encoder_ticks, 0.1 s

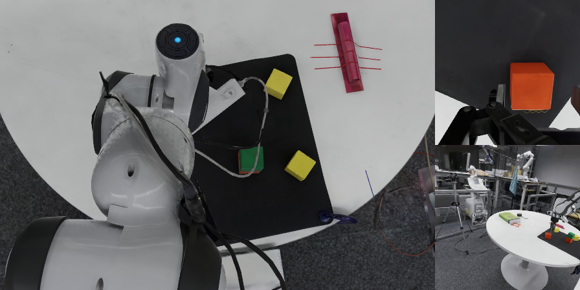R joints -24 23 8 -128 -3 150 -45, 522 -138 84, -2 2 -100, -52 86 3, 70. Camera 216 -175 1153, 18 -2 -98, -13 -99 -1
1780,2305,2141,588,2008,3750,1541,70

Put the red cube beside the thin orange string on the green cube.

1791,2336,2138,614,1993,3762,1537,86
